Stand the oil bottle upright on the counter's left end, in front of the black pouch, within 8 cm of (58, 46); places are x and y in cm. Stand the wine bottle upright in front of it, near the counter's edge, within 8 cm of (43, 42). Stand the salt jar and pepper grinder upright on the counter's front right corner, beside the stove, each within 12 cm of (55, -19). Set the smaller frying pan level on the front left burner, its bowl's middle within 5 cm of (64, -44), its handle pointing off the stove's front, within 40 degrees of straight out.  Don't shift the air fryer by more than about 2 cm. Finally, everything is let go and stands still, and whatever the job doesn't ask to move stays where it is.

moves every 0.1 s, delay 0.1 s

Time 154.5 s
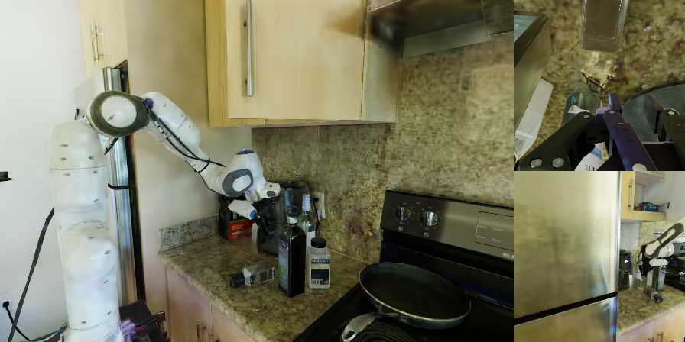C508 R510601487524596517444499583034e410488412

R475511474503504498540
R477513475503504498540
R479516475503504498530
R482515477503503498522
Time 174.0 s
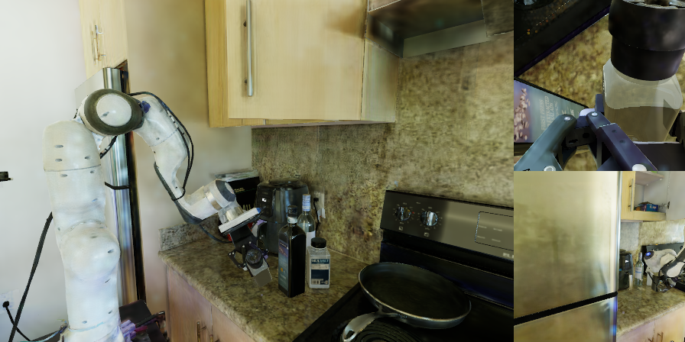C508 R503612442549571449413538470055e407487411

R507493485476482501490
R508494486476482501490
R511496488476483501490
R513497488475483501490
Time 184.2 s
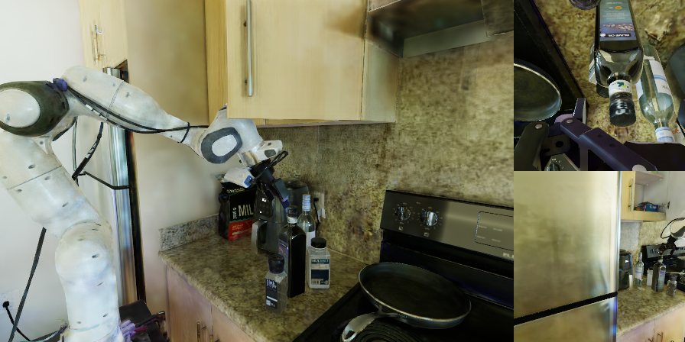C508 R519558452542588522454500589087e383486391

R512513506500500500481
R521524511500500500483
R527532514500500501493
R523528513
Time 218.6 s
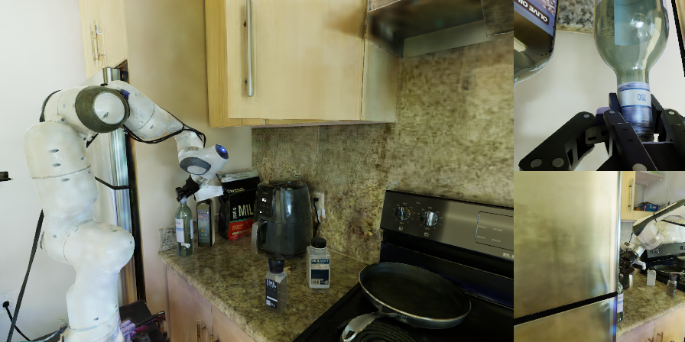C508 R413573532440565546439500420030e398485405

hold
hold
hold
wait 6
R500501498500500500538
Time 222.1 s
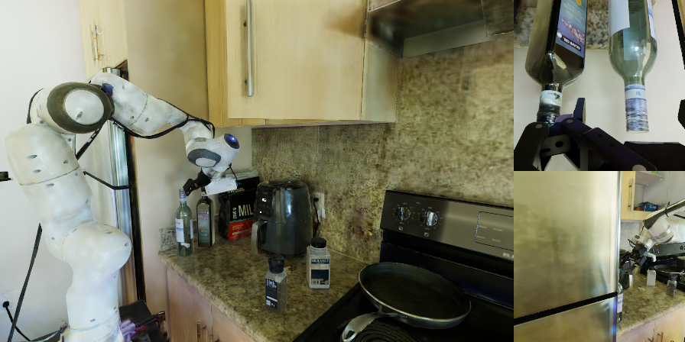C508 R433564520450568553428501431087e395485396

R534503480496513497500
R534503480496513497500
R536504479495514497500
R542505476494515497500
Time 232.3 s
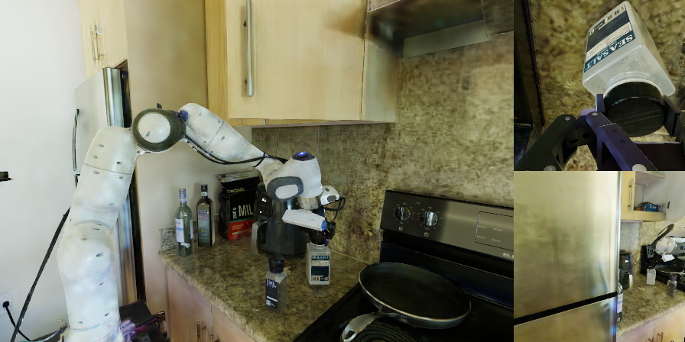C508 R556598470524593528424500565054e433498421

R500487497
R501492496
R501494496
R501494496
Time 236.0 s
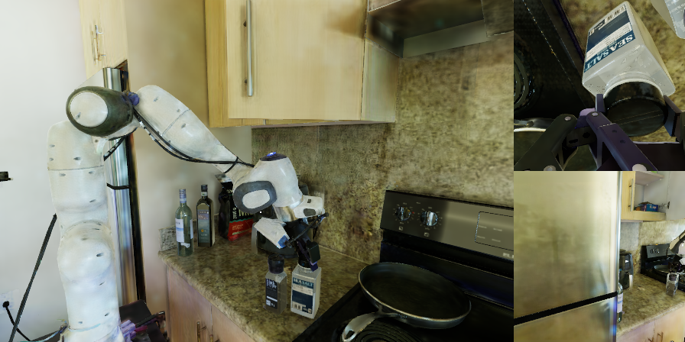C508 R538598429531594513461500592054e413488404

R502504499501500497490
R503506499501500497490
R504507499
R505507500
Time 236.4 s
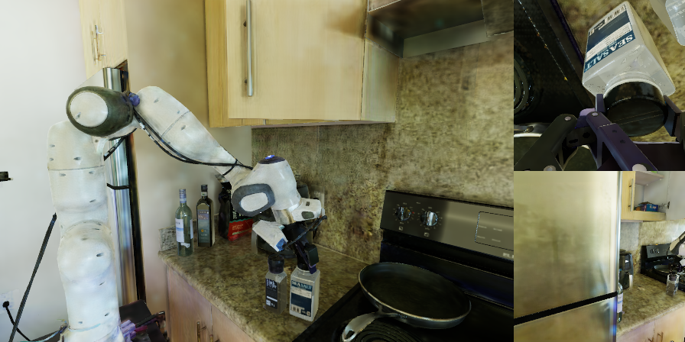C508 R538600428531594513461500592054e413488404

R505505500
R505502501501499497490
R505500501501499497490
R505500501501499497490
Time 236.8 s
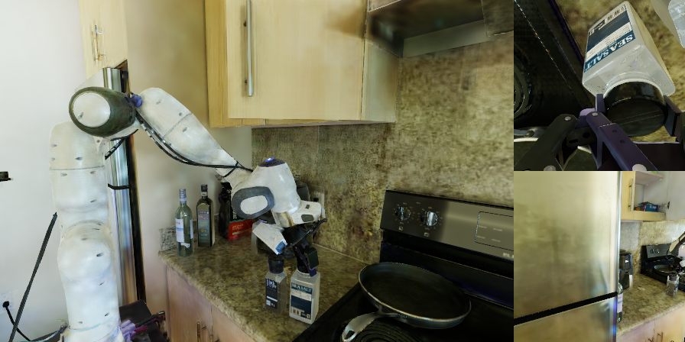C508 R538601428531594513462500592054e414488404

R505500501501499497490
R504500501501499497490
R503500501
R502499501
hold
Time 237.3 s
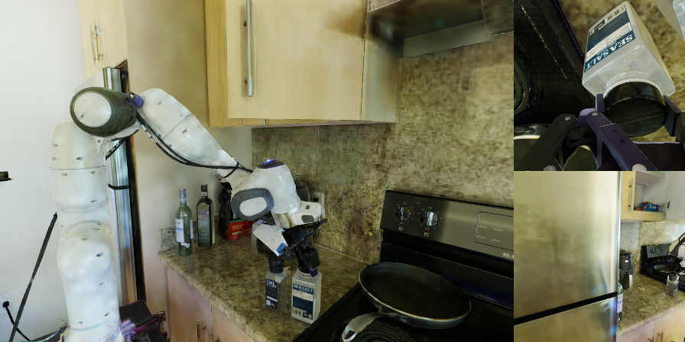C508 R539602428533593514461500592054e415488405

hold
hold
hold
hold
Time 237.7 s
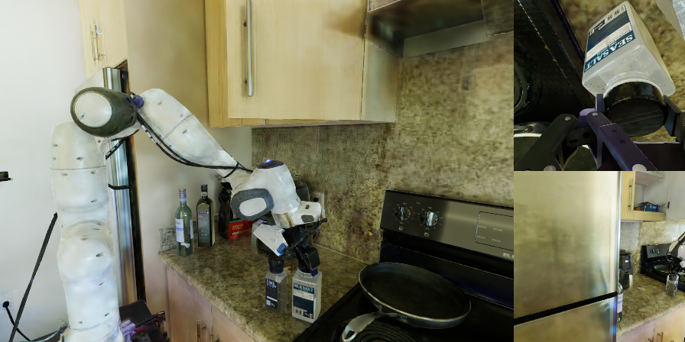C508 R539601428533593514461500592054e415488405

hold
hold
hold
hold
R500500501500500500528
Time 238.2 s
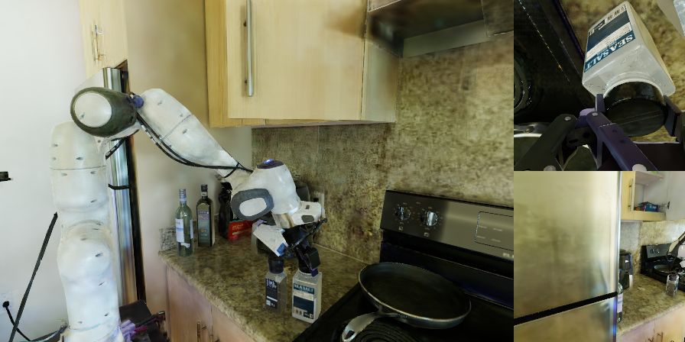C508 R539601428533593514461500592054e415488405

R500500501500500500528
R500500500500500500528
R499501500500500501521
R497504499500500502512
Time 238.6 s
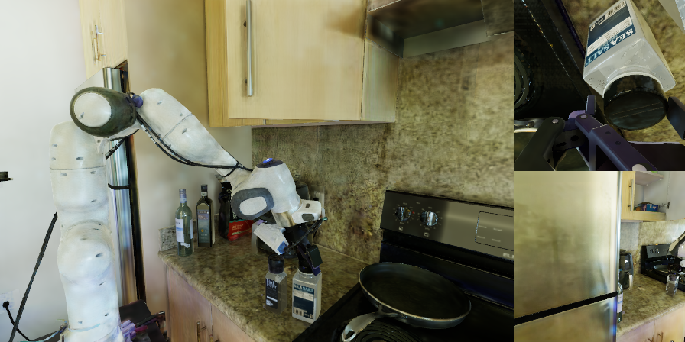C508 R540600428535593514461501592074e414488405

R496506499
R496506499
R496506499
R497505499
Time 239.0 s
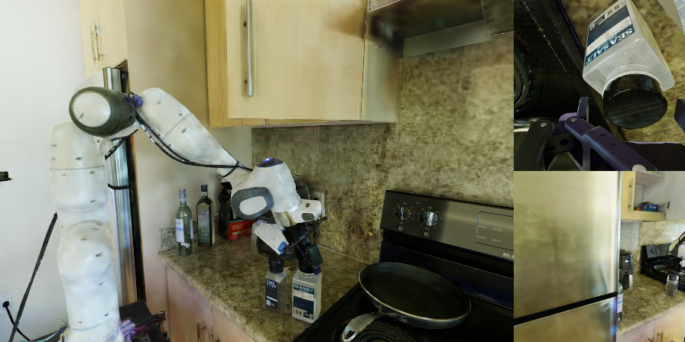C508 R539600428534593514461500592082e414488404

R498504499
R499503499
R500502499
hold
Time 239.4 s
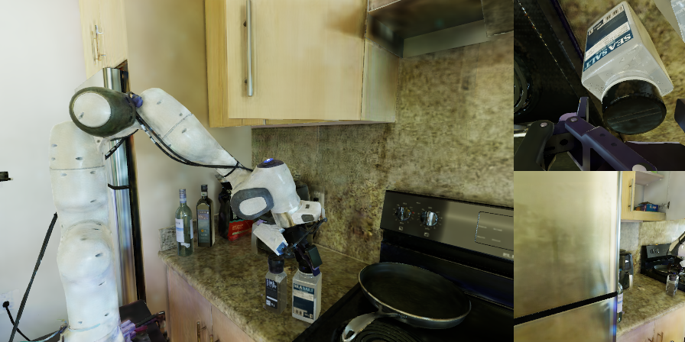C508 R539601428533593514461500592082e414488404

R496491498
R492480496
R484468494500500499505
R477458491500500498505
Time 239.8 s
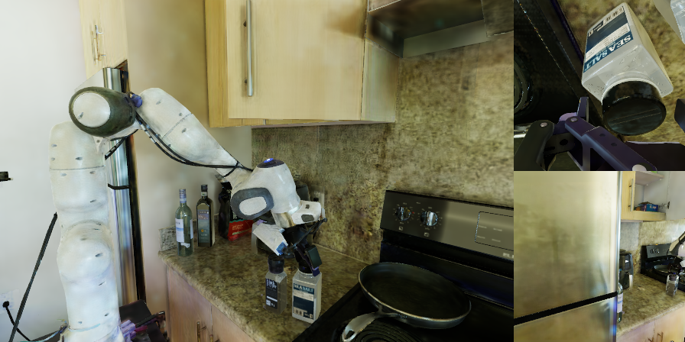C508 R538600428533593514461500592082e413488404

R468462490503499494505
R461471491505498490500
R456481488507496485500
R455487485508494480500
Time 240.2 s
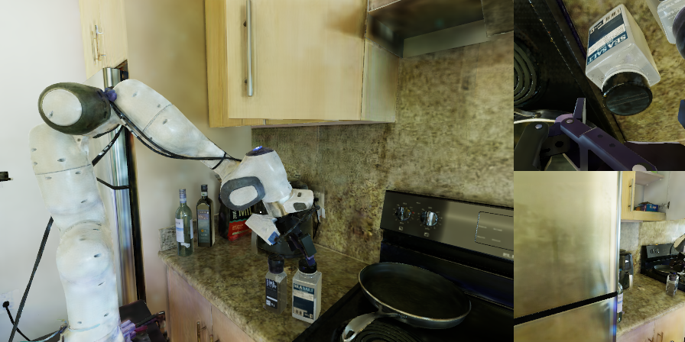C508 R533591426537591517460499592087e403486397

R464488481509493479500
R473487481511492479500
R489484481511491482500
R502483481511490485500
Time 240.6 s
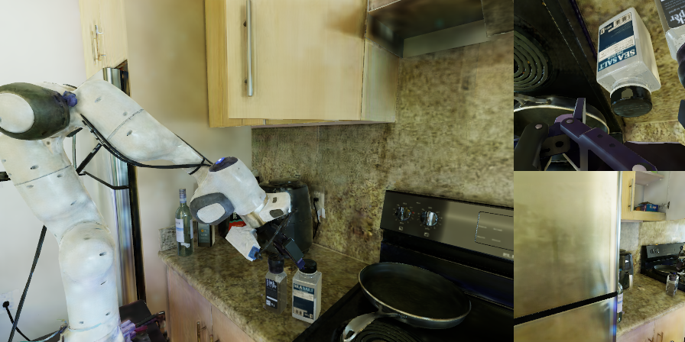C508 R526589417552582525455502589087e392487385

R517485481509491489500
R527487481508491491500
R527488487506493493500
R533491487505494495500
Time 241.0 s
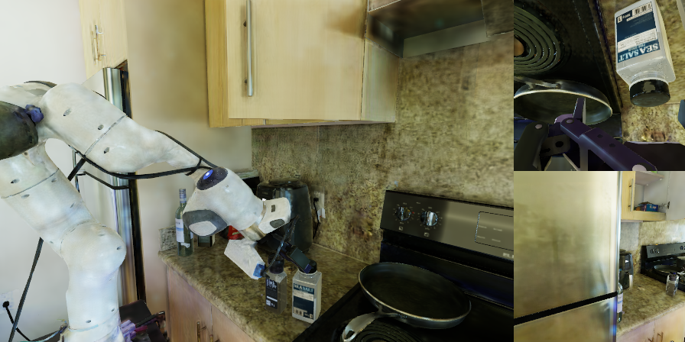C508 R529587409558574534448501585087e392491370

R537494487503494497500
R537496487503495498500
R541498484502495499500
R543501483501495500500
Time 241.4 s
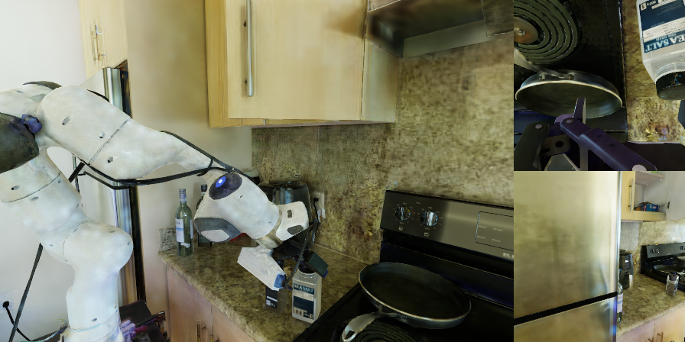C508 R538587403558572538444501583087e399494363

R540502484501495500500
R542505483500495501500
R544507482499495501500
R540507485499496501500
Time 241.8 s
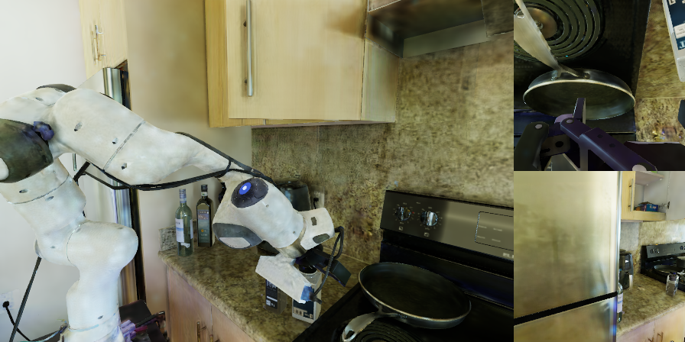C508 R548589398556572541441499581087e408497361

R541509485498496501500
R540510485497496502500
R538511485497496502500
R532508488497497501500
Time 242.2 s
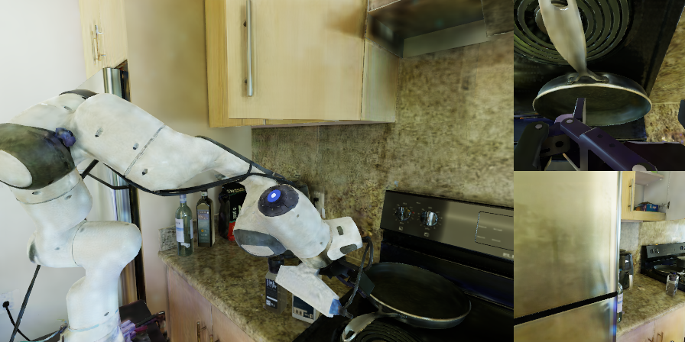C508 R557592393552574541439499579087e417500360

R528507491498497501500
R525507493
R523508493
R522507494499498500500
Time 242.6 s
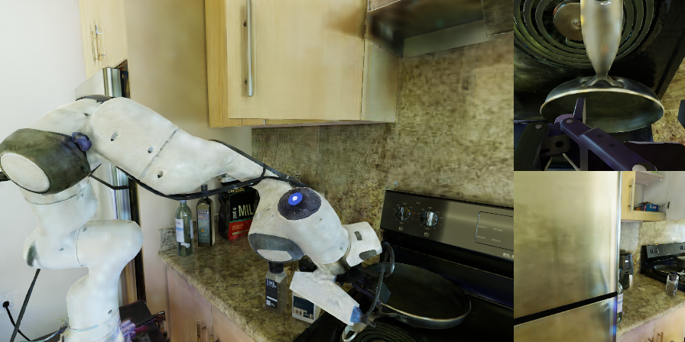C508 R563595389550576541437500578087e423502361

R520506496
R519505497
R519505497499499501500
R518505496
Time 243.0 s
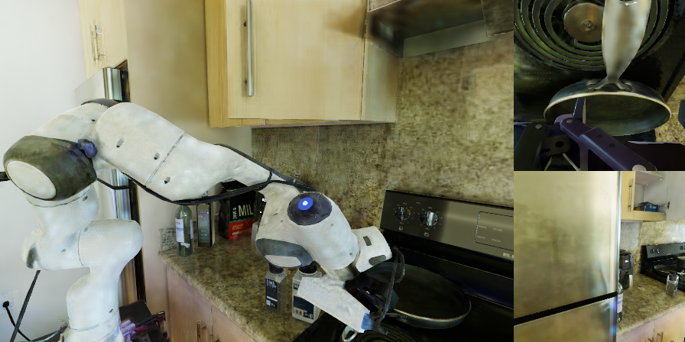C508 R565597388549577541436500577087e426504360

R517504497
R515502498
R513501499
R512501500
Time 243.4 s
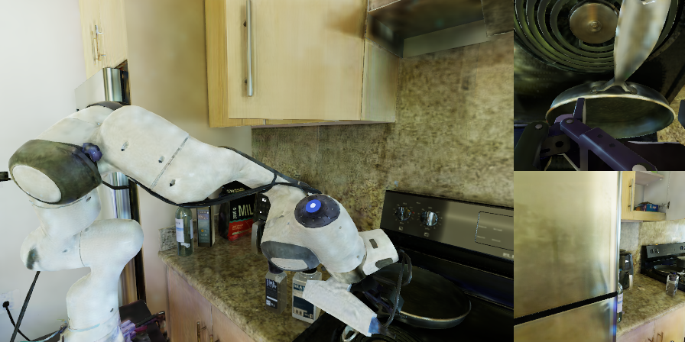C508 R567598387549577541436500576087e428505359

R511501500
R510501500
R509500501
R506500500
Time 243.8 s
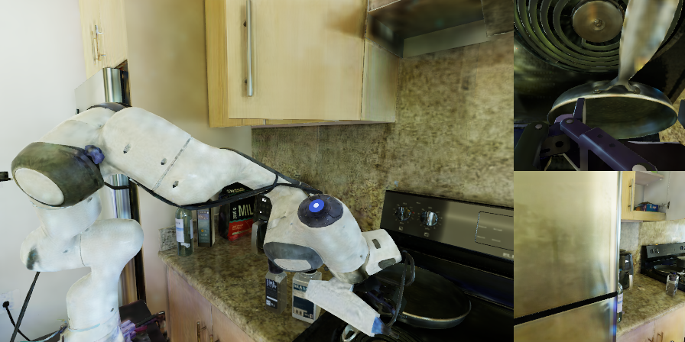C508 R569598387549578540436500577087e429506359

R504500500
hold
hold
hold
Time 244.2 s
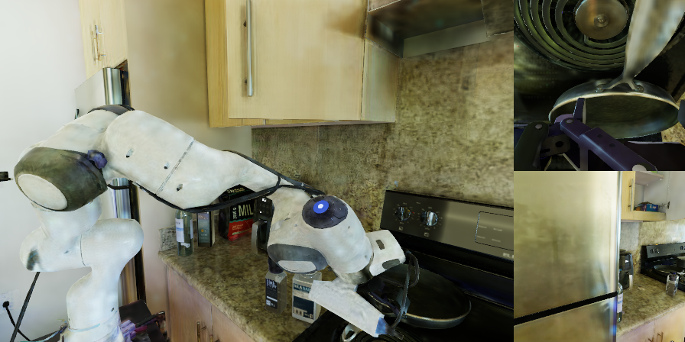C508 R570598387549577541436500577087e430507358

hold
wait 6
R502506503500500500469
R505514506499500500469
R511526511499500500471
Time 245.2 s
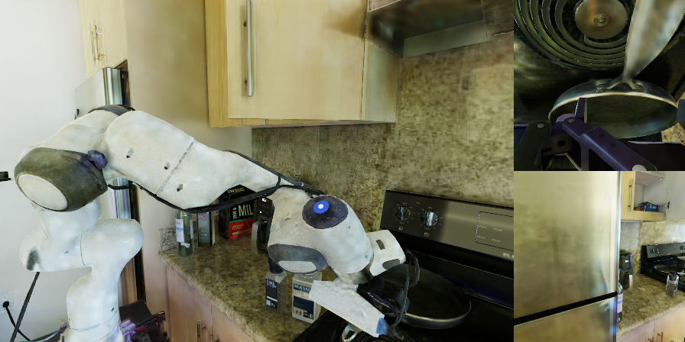C508 R570599387548577541436500577080e431508358

R517535514500500499481
R522537515501501498491
R524536514
R522530510
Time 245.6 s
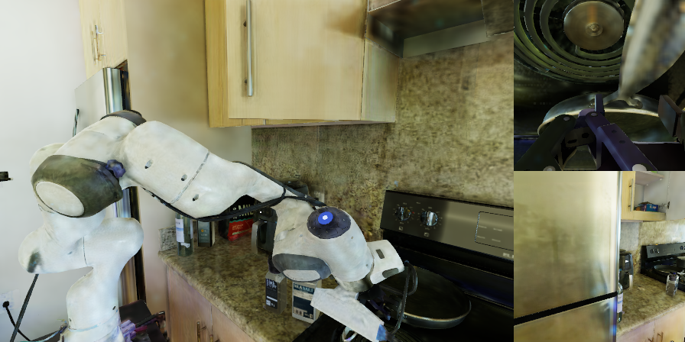C508 R572607392547579540435500576056e436511359

R521523507
R516513502
R513506499
R510501497
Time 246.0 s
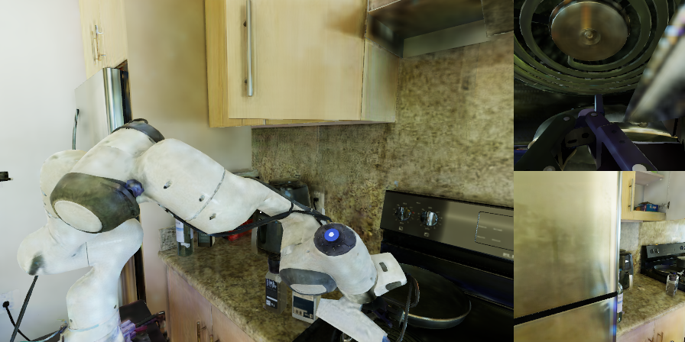C508 R576614395547578541435499576056e441516358

R508500496
R507500497
R507500497
R506501498500501499460
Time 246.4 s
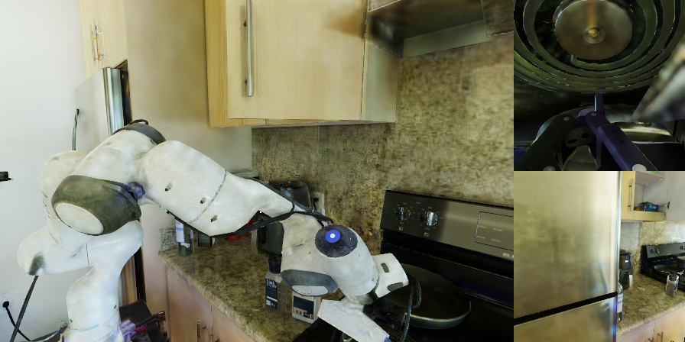C508 R577614394548578541435500576056e442516358

R504501499500501499460
R503501500500500500460
R501500500500500500460
R500500500500500500466
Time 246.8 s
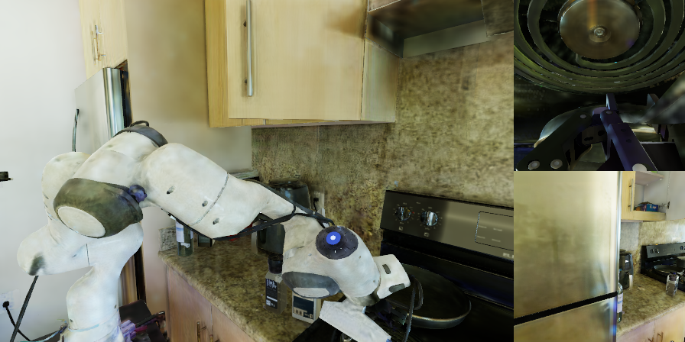C508 R578615394549577540436500577030e443517358

R500499500500500500474
R500499500500500500474
R500499500500500500474
R500499500
R500499500
R500499500
R500499500
R500499500
R500499500
R500499499
R500499500
R500489500
R500479500
R500469499
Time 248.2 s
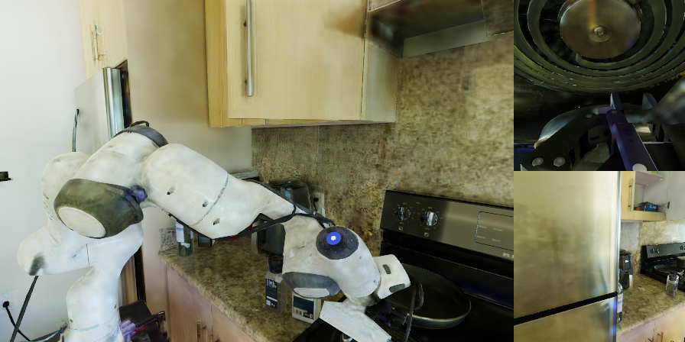C508 R578615394549577540436500577026e443517358

R499460500
R498464500
R499468500
R500473501
